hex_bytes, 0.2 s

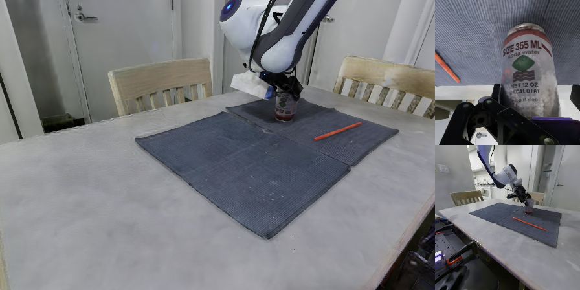R 227 249 809, 57 70 43, -60 0 80, 88. Camera 330, 2 48 88, 100 -4 0

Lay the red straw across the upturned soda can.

801801803800800800013
